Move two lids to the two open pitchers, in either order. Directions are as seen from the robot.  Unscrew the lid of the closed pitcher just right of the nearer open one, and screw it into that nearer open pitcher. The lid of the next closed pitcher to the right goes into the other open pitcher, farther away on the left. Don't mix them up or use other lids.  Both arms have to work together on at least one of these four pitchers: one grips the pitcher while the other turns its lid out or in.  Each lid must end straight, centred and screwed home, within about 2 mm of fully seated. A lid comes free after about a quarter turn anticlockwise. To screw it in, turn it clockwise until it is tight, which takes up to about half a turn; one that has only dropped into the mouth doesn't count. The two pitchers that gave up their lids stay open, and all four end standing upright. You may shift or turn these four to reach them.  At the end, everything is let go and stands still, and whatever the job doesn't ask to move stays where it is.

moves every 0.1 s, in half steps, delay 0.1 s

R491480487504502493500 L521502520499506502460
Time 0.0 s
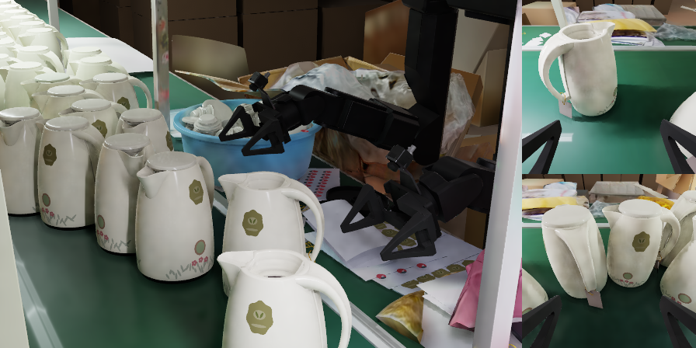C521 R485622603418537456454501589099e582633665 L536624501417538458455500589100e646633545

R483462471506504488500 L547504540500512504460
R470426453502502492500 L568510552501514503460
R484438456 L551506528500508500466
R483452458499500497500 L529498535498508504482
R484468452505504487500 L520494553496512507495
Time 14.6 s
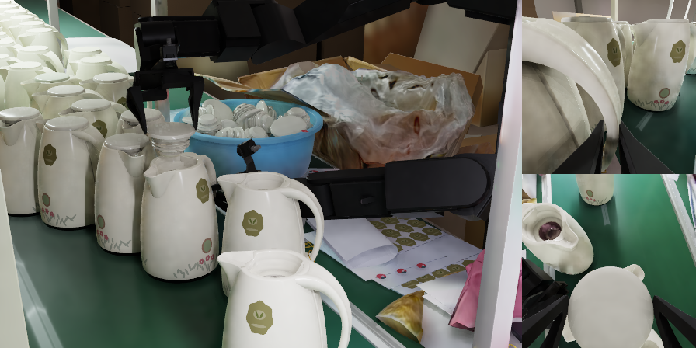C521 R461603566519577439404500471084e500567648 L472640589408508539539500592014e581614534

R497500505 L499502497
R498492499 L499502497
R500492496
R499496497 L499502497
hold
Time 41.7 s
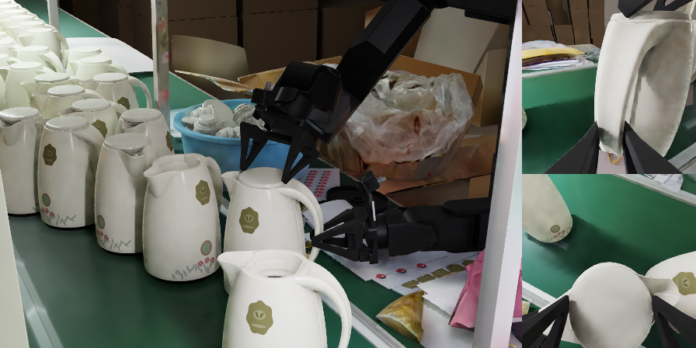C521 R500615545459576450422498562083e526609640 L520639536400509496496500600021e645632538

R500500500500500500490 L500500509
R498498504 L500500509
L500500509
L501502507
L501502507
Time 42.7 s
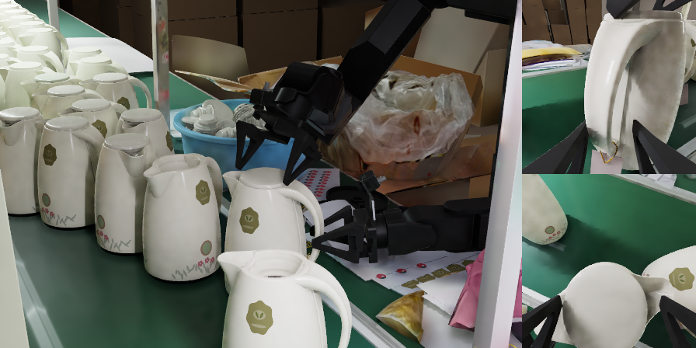C521 R500616546457576452423498564099e526610640 L520640538400509499499500600044e645632538

R504494496 L500498491
R504494496 L499498493
R504478496 L497498496
R504460497
R486436506496494503500 L521496497
R468418515493490505500e446446522 L546494498
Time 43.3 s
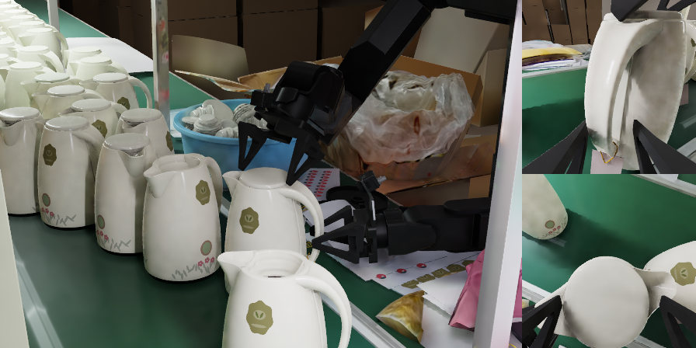C521 R501616547461579453422499563099e525609640 L520639538400509499498500600044e646632538

R460428518494496508500e447444525 L542498497
R444454536499498511500 L541498489
R455478536500488504500 L540484487499498497500
R438476552500490504500 L552476486
R442478544e468454558 L539488493
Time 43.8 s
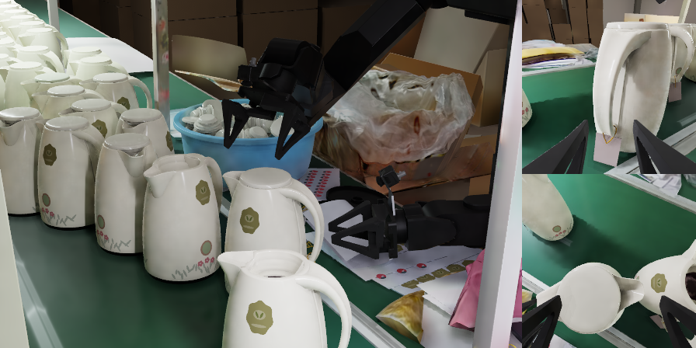C521 R494607552466578447416501555099e518601648 L529637537400510498498499600045e654631539

R443476538497498505500e467448553 L528470480499496493500
R443478538501488507500 L522446469501494489500
R426488559503492504500 L529420461499494493500
R438488543 L522444475
R435480541500502504500 L512446477497498496540
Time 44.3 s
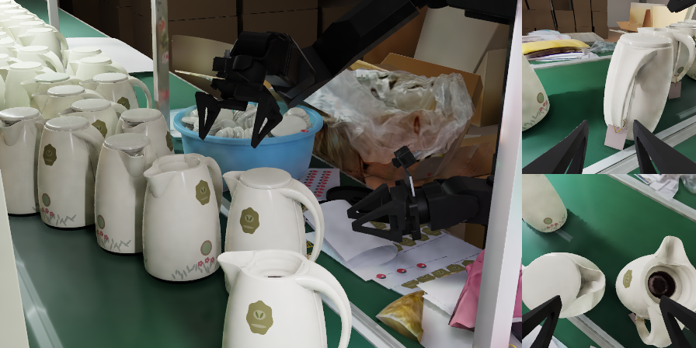C521 R483606562470578444412501548099e513593662 L535628533402518495495498600045e659629537

R440480539498492504500e483456543 L507450472499498488540
R418484560500494504500e484448554 L503424459496496494540
R427484551504502506500 L496434469496496500522
R442490540501500503500 L495458484495498506510
R446486536497490501500 L500492496
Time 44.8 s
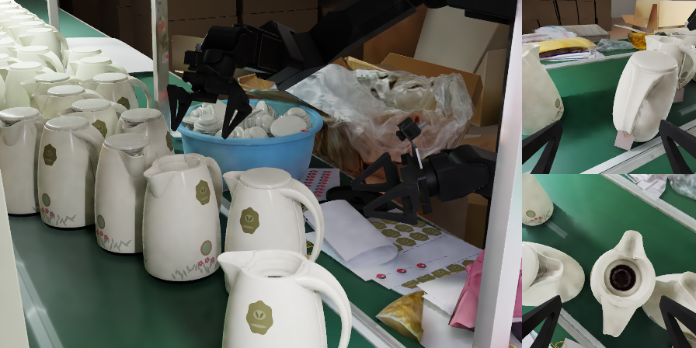C521 R472606571474577442409500541099e511586672 L537618528403525493492497600098e658628533

R418484560501496503500 L501498494
R426482552500504504500 L501500494
R435486544499500502500 L501500494
R443490541499490502500 L501500494
R418490560501496503500 L500500496
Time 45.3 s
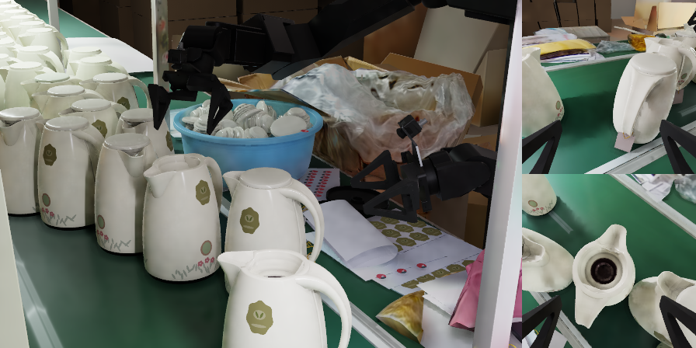C521 R463607579481577439405501530099e510581676 L537617528403525493492498600099e658628533

R434488552
R438494547502502501500
R443496543499492502500
R428498553500496500500
R439496545
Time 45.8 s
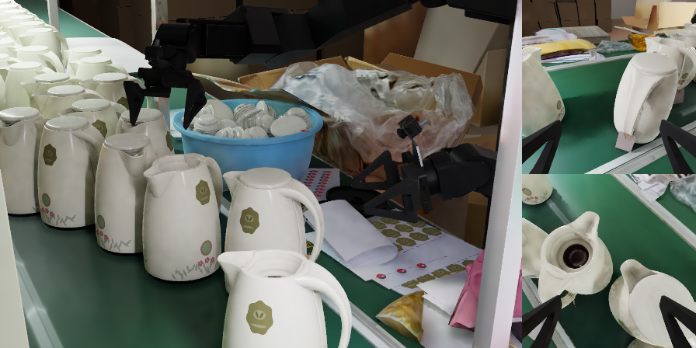C521 R451607589486576437402500522099e508575677 L537617527403525493492498600099e658628532

R452502536502502501500
R463504528501496503500
R461506528
R465502520502500501500
R475500510
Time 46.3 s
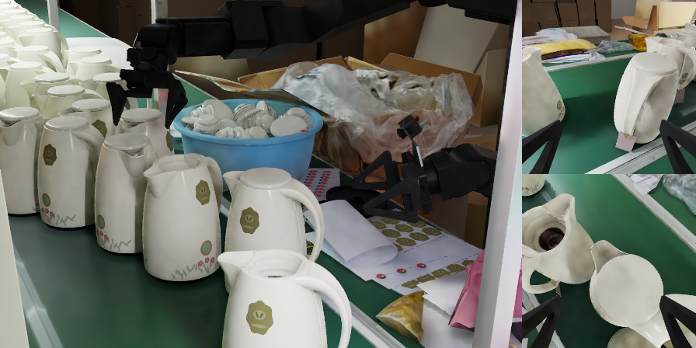C521 R443610597488576436402501520099e506571676 L537617527403525493492498600099e658628532

R477496502502498501500
R485494495
R484494492499496502500
R485496495
R484496496
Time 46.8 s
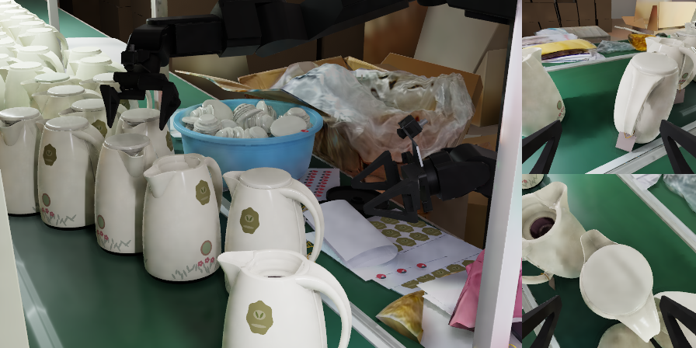C521 R439612601490576436402501517099e505569674 L537617527403525493492498600099e658628532

R490492493
R492488489
R496486485
R495486484
R497486483
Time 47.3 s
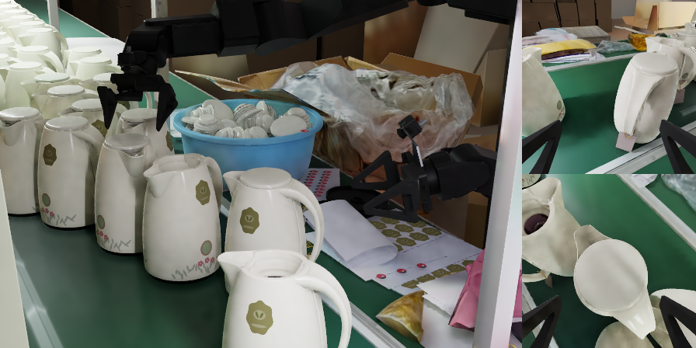C521 R438613602489577437402501518099e504568673 L537617527403525493492498600099e658628532

R496486485
R498488486
R498496495
hold
hold
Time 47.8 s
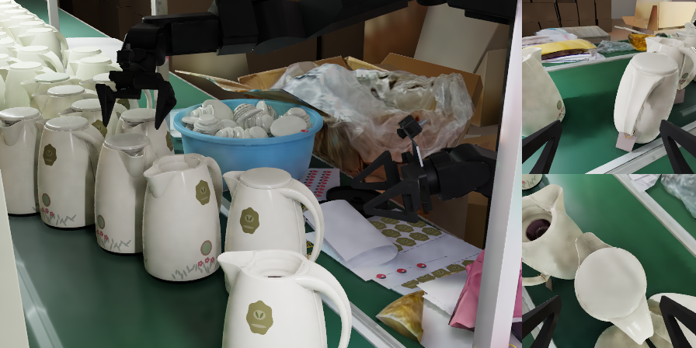C521 R438612600489576436401500517099e504567671 L537617527403525493492498600099e657628532

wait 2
L493498487498498499500e491502500
L476496454492494494500e465508498
L453492407488488489500e428516500
L436484365487480487500e391520503
L431482344493472483500e360520512
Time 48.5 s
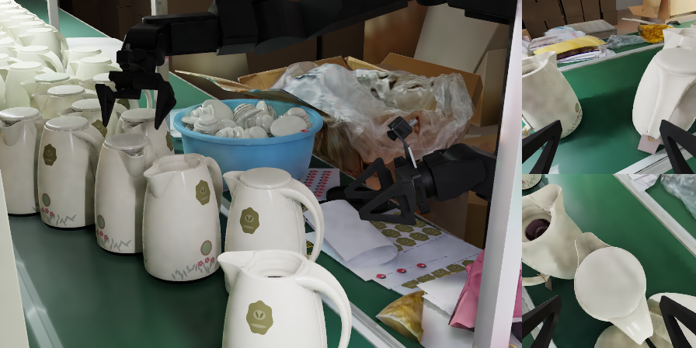C521 R438612600489576436401500517099e504567671 L532616514406531486488509599099e649629530

L436482338502472479500e342510512
L444486349513474475500e330494513
L450492372522478475500e326478515
L451500415530488477500e334464519
L449506454532496480500e350456523
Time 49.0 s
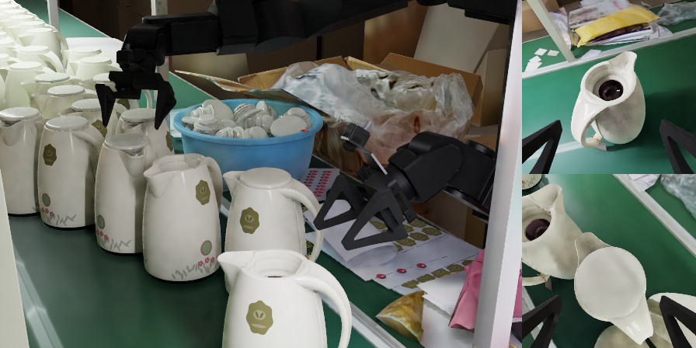C521 R438612600489576436401500517099e504567671 L521611476422553468471515595099e612628531

L448508487530504484500e374452524
L452508511528510489500e403458523
L463508520518508496500e441472519
L477508520512504499500e474490516
L485510521506504501500
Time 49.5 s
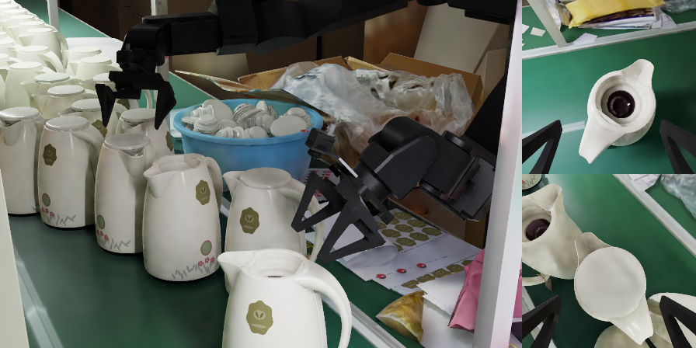C521 R438612600489576436401500517099e504567671 L514610470429567478473503596099e588619533

L486508520504504502500
L487508521504504502500
L487508521504504500500
L487508521504504500500
L489506517
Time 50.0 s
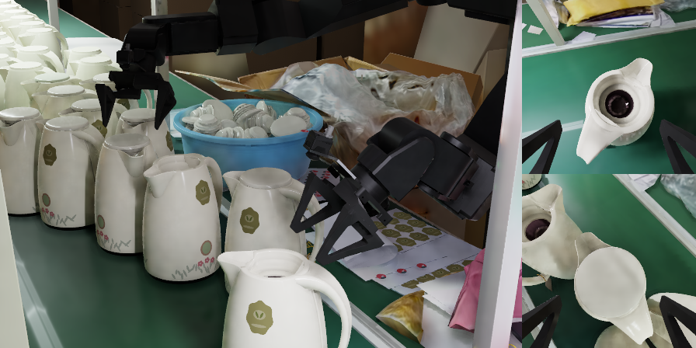C521 R438612600489576436401500517099e504567671 L513611471429567479473502596099e587618533

L495504511
L497502505
L498500504
L498500504
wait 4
R500512491500496500500 L483514503
R498524486 L469526504
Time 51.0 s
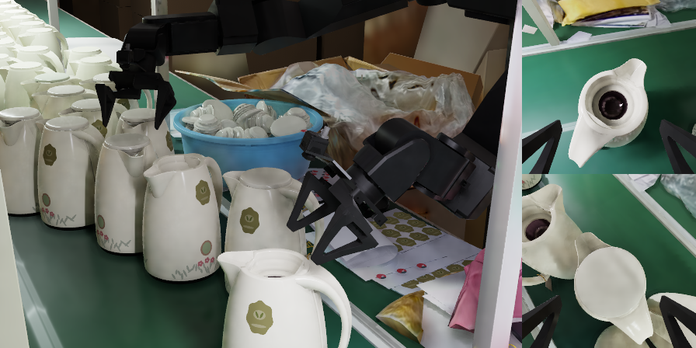C521 R438612600489576436401500516099e503567671 L512611472428566480474500597099e587618534

R498522486501498498500 L475528510500500496500
R503522490501496498500 L478522509
R498518495 L478518500498498499500e514504485
R497516492501498498500 L481520497e517504479
R499514493 L493520496
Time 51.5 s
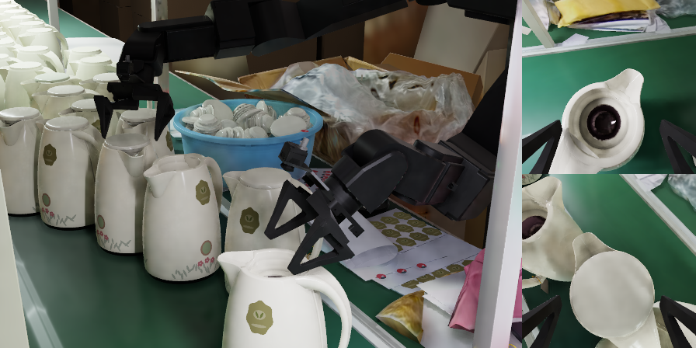C521 R438617597492576436401500513099e502567666 L504615475427565481473498596099e586618535

R496508489 L508520479498498495500
R497506492 L507514477496496496500
R498506495 L507512481496496496500
R500504491 L507512481496498494500e519502471
R498502490 L505512478e521500468
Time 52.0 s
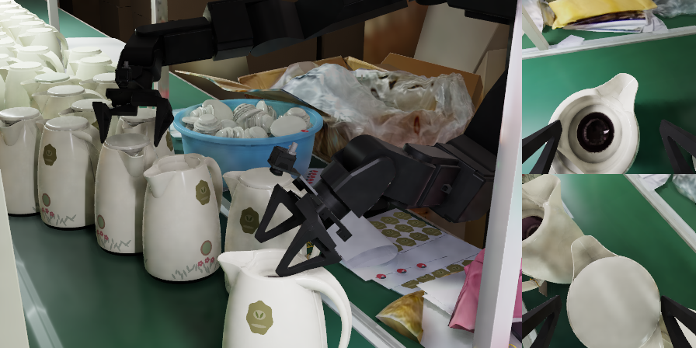C521 R437619594493577436401500512099e501566662 L501617475426565481473498596099e587618533

R497504492 L511514474496500494500
R496504494 L513514475
L514512478
R498502504 L514512478
L514512480
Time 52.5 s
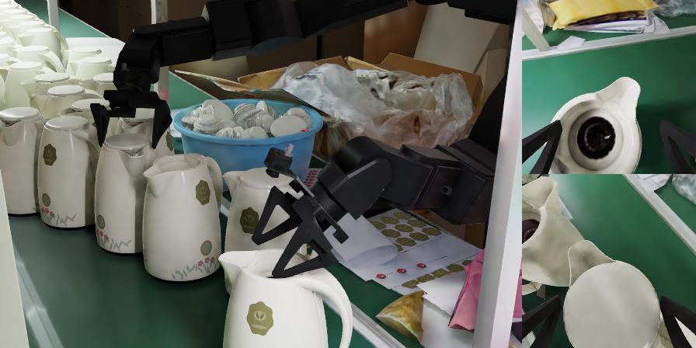C521 R437619593493576436401500512099e501565660 L500617474427565481474499597099e588618530

L514512480
L514512480
L513512482
L514512480
L513512484
L512510486
L512512486
L523500489
L535488493
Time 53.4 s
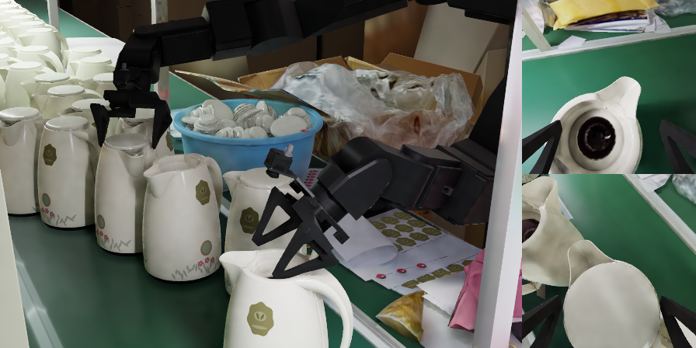C521 R437619593493577436401500512099e501565660 L501617474427566482475499597099e589618530

L547478488
L552470486496494503500
L550470485496494503500
L547468486496496503500e529512488
L532476485496496504500e526508484
